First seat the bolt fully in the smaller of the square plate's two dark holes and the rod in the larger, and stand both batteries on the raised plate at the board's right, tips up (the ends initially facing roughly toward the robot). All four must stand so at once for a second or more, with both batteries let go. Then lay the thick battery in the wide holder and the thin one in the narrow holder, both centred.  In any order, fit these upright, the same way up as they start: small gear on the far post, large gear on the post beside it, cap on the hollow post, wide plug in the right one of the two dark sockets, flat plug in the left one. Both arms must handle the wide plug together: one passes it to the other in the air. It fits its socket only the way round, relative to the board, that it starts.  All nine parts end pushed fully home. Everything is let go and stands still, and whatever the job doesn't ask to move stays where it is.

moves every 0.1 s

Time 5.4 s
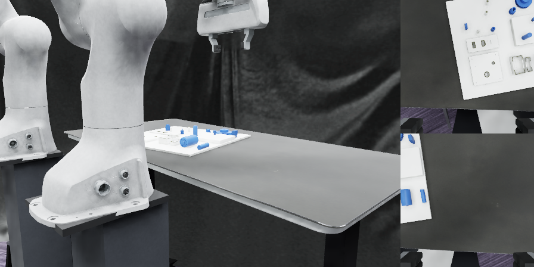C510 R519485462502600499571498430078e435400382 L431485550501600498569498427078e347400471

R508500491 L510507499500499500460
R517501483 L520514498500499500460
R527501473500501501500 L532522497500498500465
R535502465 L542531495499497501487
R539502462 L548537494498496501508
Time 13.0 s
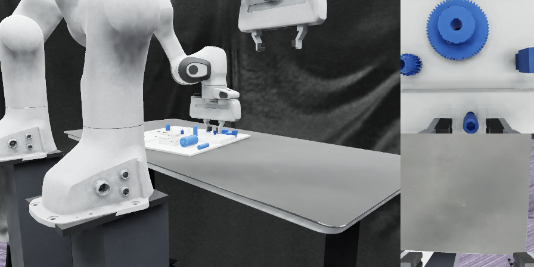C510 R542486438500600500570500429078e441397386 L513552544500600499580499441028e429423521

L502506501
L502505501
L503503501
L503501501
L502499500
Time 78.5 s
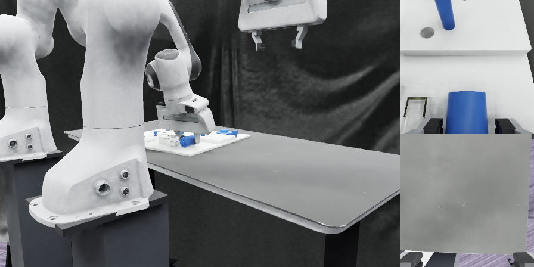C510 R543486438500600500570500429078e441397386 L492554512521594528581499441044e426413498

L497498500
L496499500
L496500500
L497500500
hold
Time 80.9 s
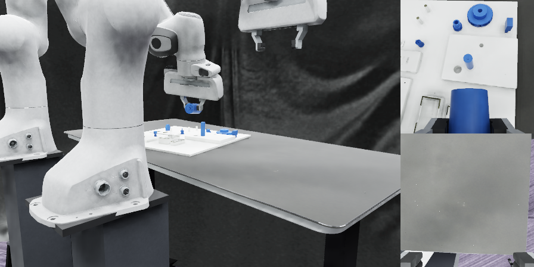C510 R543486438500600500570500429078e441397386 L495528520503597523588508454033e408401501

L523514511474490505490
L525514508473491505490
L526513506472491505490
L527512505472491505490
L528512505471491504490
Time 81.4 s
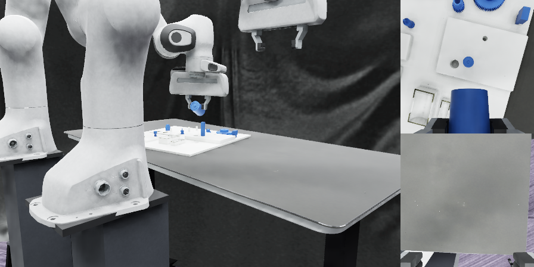C510 R543486438500600500570500429078e441397386 L498529525496600492593501464033e411404508

L529511505471491504490
L530511505470491503490
L531511505470491503490
L531510505469491503490
L532510505469491502490
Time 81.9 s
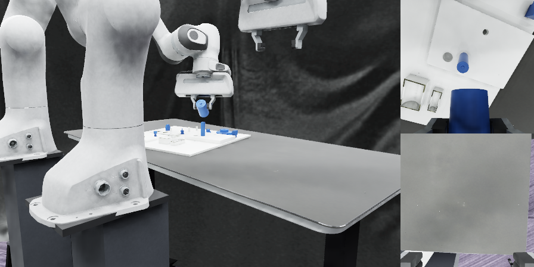C510 R543486438500600500570500429078e441397386 L502529529492592462597498475033e416410518

L533509505469490502490
L533508506469490501490
L533508506469490501490
L533507507468490500490
L533506507468489500490
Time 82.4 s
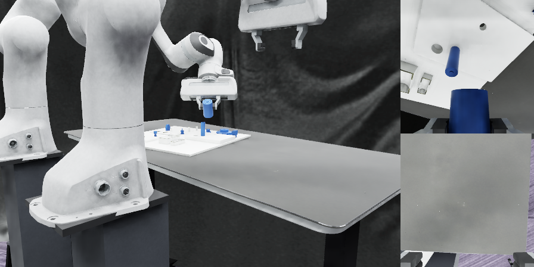C510 R543486438500600500570500429078e441397386 L507529532493577437599498487033e421419528

L533506508468489500490
L534506509468489500490
L534509509468489500490
L534511510468488501490
L531521508473489500490
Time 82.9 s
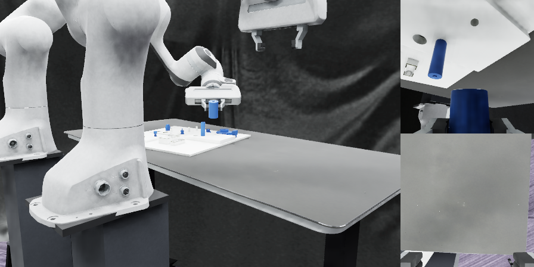C510 R542486438500600500570500429078e441397386 L512531537499550413600500499033e425434541

L528526507478491500490
L525527504483493499490
L523523501487494499490
L521518500490495498490
L519513499492495498490
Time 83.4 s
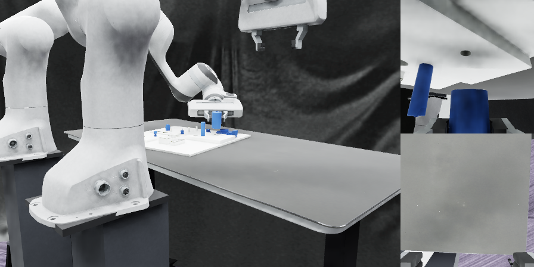C510 R542486438500600500570500429078e441397386 L515540538502540408600502503033e428446546

L517510499493496498490
L516509499494496498490
L516510499494496497490
L515509499494496497490
L515509499494496497490
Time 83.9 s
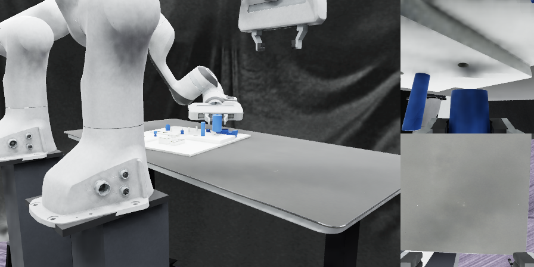C510 R542486438500600500570500429078e441397386 L515543538503539408600502504033e429448547

L515510499495496497490
L515509499495496497490
L515508499495497497490
L515507499495497497490
L515506499495497497490
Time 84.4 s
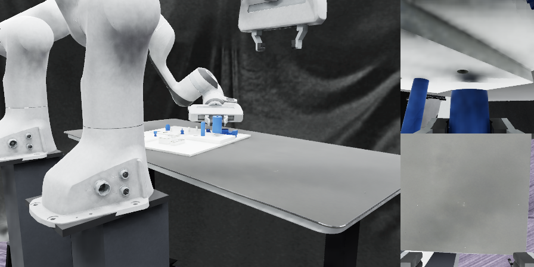C510 R542486438500600500570500429078e441397386 L515544538503538408600502504033e429450547

L515505499495497497490
L515505498495497497490
L513504498495497497490
L510503499496498498490
L506501500
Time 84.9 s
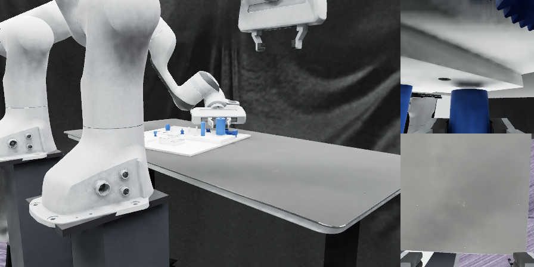C510 R542486438500600500570500429078e441397386 L519546538506535406600501506033e430454548

L502499501
L500497501
L499496501
L498497500
L498498500
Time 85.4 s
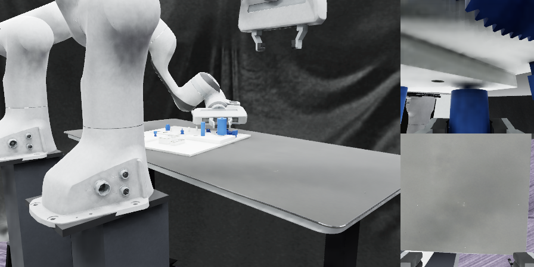C510 R542486438500600500570500429078e441397386 L519545538506534406600500507033e430455548

L498498499
L498498499
L498498499
L498498499
L498498499
L497500499
L497502499
L497503499
L497504499
L497505499
L497506499
L497506499
L497506499
L498506500
L498506500
L498506500
L498506501
L499505501501500500520
L500504501501500500520
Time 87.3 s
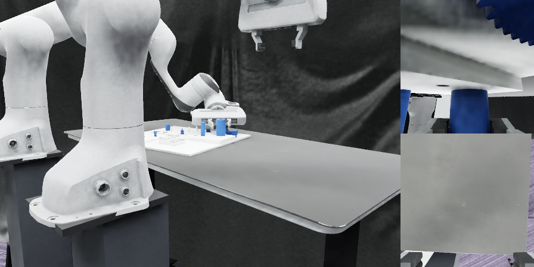C510 R542486438500600500570500429078e441397386 L519546538506533406600500506040e430455548

L501503501501500500520
L502502500501500500505
L501502500
L501502499
hold
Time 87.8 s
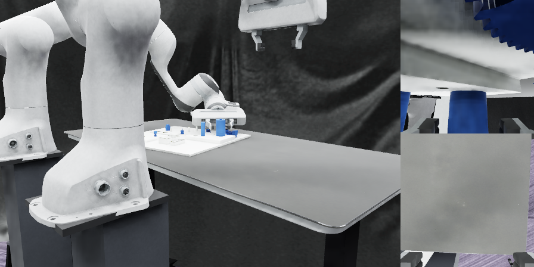C510 R542486438500600500570500429078e441397386 L519547538506534406600500507050e430455548

hold
hold
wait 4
L500486501
L500472501
L491451501
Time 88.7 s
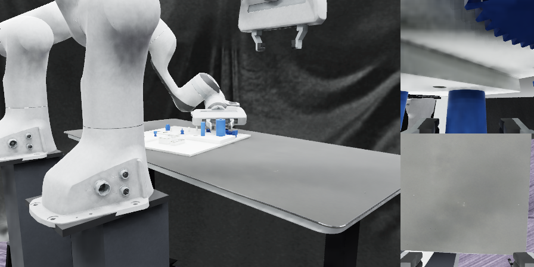C510 R542486438500600500570500429078e441397386 L519546538506535406600500507050e430453548

L481432499
L466440497
L457455495
L453474493498498502500
L456486491497497501500
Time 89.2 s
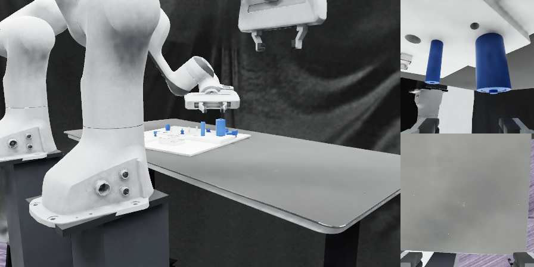C510 R542486438500600500570500429078e441397386 L512532539504537407600499504050e424440546

L465493492497497501500
L477498493498497500483
L487500494498497500483
L492501495499497500493
L495501496499497500511
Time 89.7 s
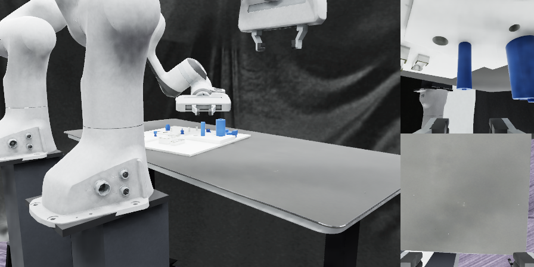C510 R542486438500600500570500429078e441397386 L504534537504535406600501505034e421436547

L496502498
L496503498
L496504498
L497503498
L498501498
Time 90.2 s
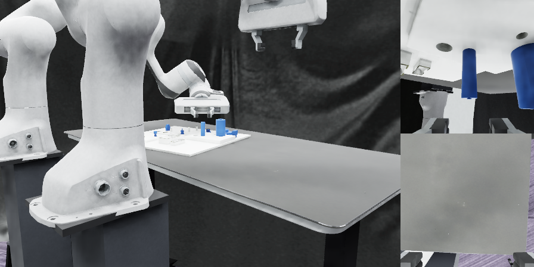C510 R542486438500600500570500429078e441397386 L503536537505536407600501505034e421436547

hold
hold
hold
hold
hold
hold
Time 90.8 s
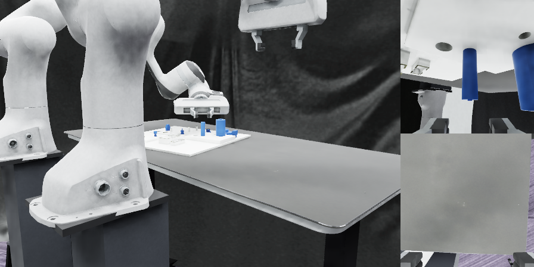C510 R542486438500600500570500429078e441397386 L503536537506535406600501507034e421436547

hold
hold
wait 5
L500507498
L500516497
L500516497
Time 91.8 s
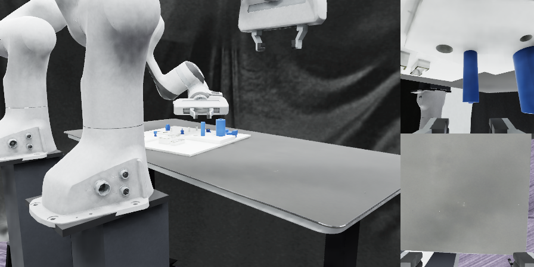C510 R542486438500600500570500429078e441397386 L502537537507535406600500507034e421437547

L501520497
L502522498
L503523498
L503522499
L504521500
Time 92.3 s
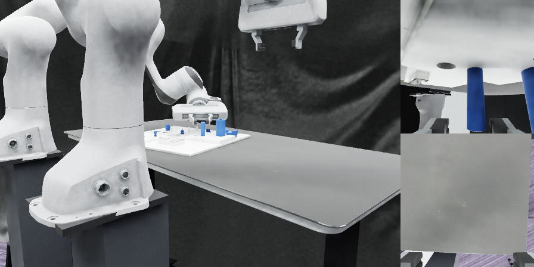C510 R542486438500600500570500429078e441397386 L501542536508534406600500508034e422439548

L505519501
L506518501
L506518502
L507516503
L507515503
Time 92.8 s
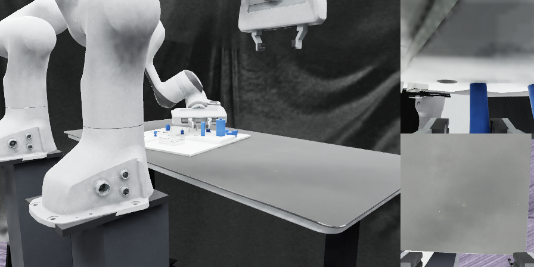C510 R542486438500600500570500429078e441397386 L501545535508534406600500509034e422441549

L507513503
L507511503
L507510503
L507510503
L506509503
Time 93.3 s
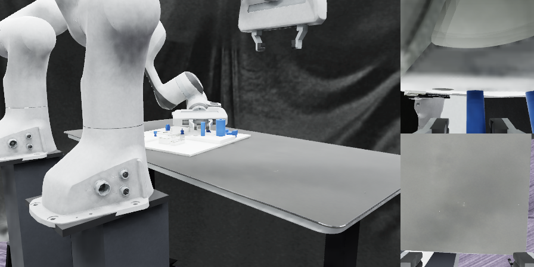C510 R542486438500600500570500429078e441397386 L502547535508534406600500509034e423442549

L504507502
L502503502
hold
L497497502
L496496501
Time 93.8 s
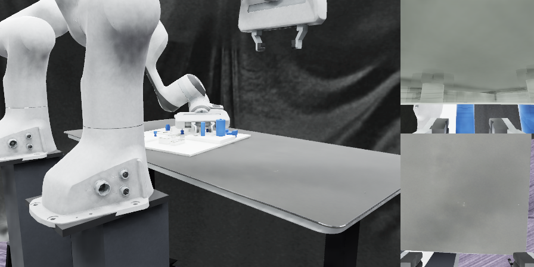C510 R542486438500600500570500429078e441397386 L504549536508534406600500508034e425445549

L496497500
L497498500
L498498500
L498498500
L499497500
L499497500
L499497500
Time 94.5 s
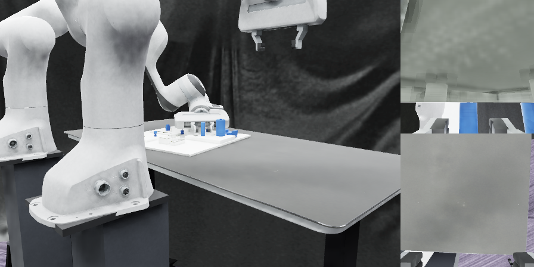C510 R542486438500600500570500429078e441397386 L503549536506534406600500507034e425445549

L499497500500500500466
L499497500500500500466
L499498500500500500481
L499498500500500500486
L499499499500500500487
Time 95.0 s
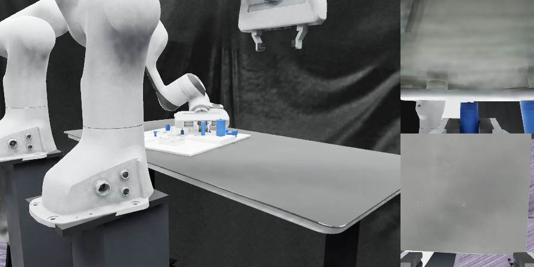C510 R542486438500600500570500429078e441397386 L503548536506534406600500507014e424444549

L499499499500500500487
L499488499
L499476499
L496466497506502499490
L494461494512504498490
L490470491519506498490
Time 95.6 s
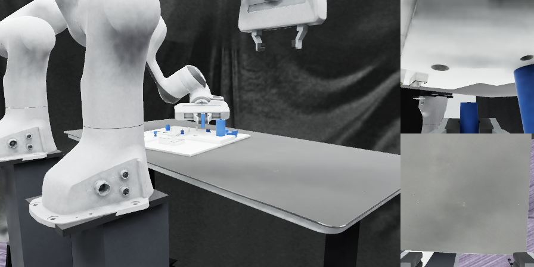C510 R542486438500600500570500429078e441397386 L503540537504538408600499504014e423438546

L488481488524507498490
L487493486526508497490
L487500485527508497490
L487504486527509497490
L486505488527509496490
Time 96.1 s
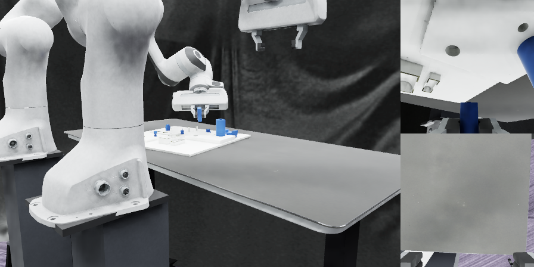C510 R542486438500600500570500429078e441397386 L499536533496564424600497492014e420423536

L486504490527509496490
L486503492527509496490
L486502492527509496490
L486501492526509497490
L486501492526509497490
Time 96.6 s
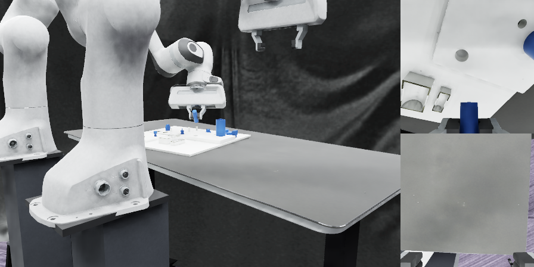C510 R542486438500600500570500429078e441397386 L496538530491585449598498479014e417414524

L487500492526508497490
L487500493526508496490
L487500493526508496490
L487499493526509496490
L487499492526509496490
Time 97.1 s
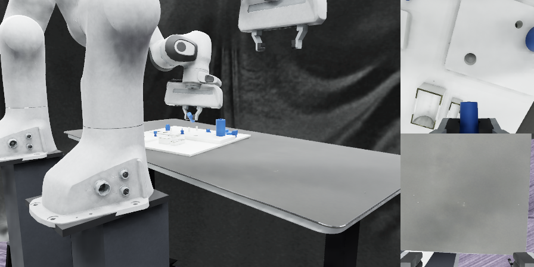C510 R542486438500600500570500429078e441397386 L492538528489597477595503468014e415408515

L487498491525509494490
L486498489524510493490
L484498487520512490490
L481498485517514487490
L480499483514515485490
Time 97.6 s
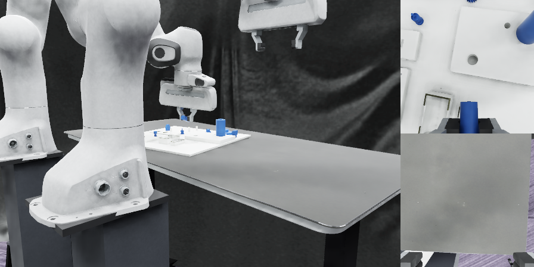C510 R542486438500600500570500429078e441397386 L488539524498599510589507454014e412404506

L478500482513516484490
L480509484509513487490
L484516486506510490490
L491516490503506493490
L498519494501503496490
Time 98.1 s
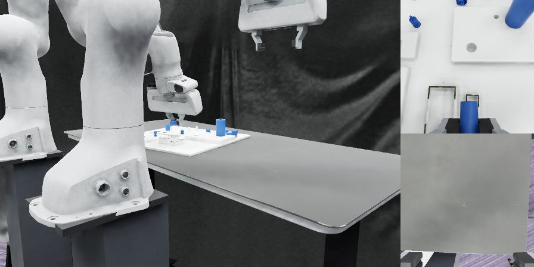C510 R543486438500600500570500429078e441397386 L481541520514597521581501442014e410403502

L503521497
L505524499
L506524500
L508522501
L510518501
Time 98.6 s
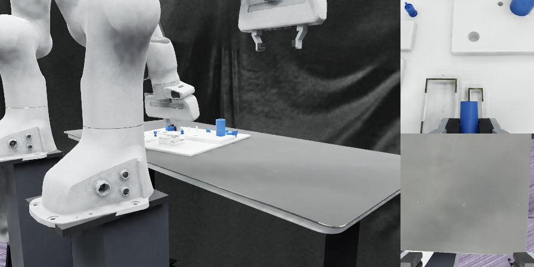C510 R543486438500600500570500429078e441397386 L479546519514597521581501441014e414405501

L511516501
L511514501
L511514502
L511513502
L510513502
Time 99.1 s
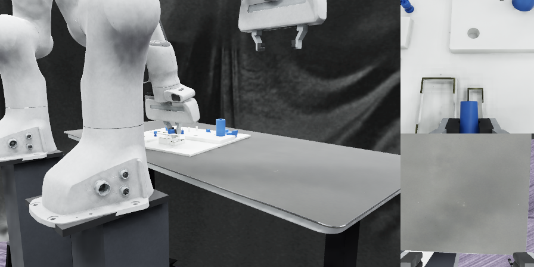C510 R543486438500600500570500429078e441397386 L479548519514597521581501441014e416406500

L510512502
L510512501
L510511501
L510511501
L510510501
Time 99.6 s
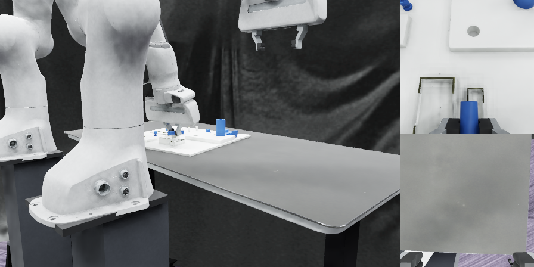C510 R543486438500600500570500429078e441397386 L479549518514597521581501441014e418407500

L510510502
L510509502
L510509502
L509508501
L506507501
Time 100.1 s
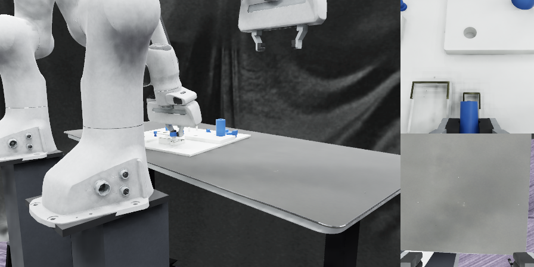C510 R543486438500600500570500429078e441397386 L481551519515597521581500441014e420408499

L503504500
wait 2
L499496500
L499496500
L499496500
L499496500
L499496500
L499496500
L499496500
L499497500
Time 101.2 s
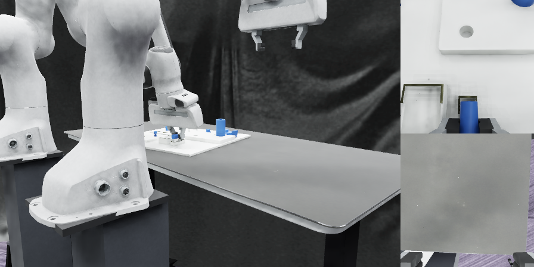C510 R543486438500600500570500429078e441397386 L482552519515597521581500441014e422410499

L498497500
L498498500
L497499500
L496500500
L496500500
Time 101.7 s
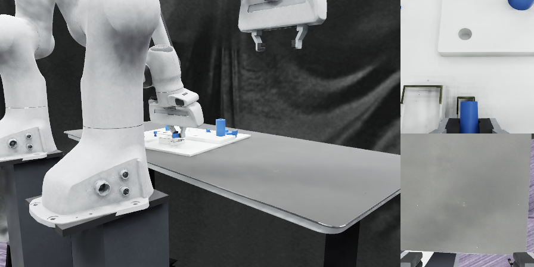C510 R543486438500600500570500429078e441397386 L483552519516597521581500441014e421409499

L496500500
L497500500
hold
hold
hold
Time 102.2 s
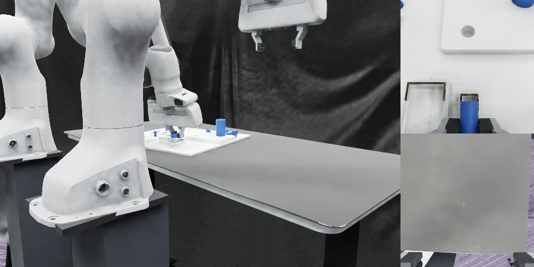C510 R543486438500600500570500429078e441397386 L482552519515597521581500441014e421409499

hold
L501502501
L501503501
L501504501
L501506501
L501507501
L501508502
L502508502
L502509501
L502509500
L502509500
L502509500
L502509500
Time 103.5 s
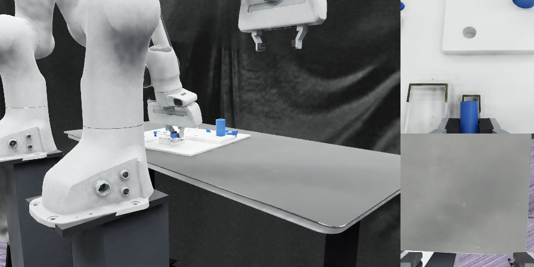C510 R543486438500600500570500429078e441397386 L481552519515597521581500441014e421409499

L503509500
L504508499
L505506499
L506503499
L506502500
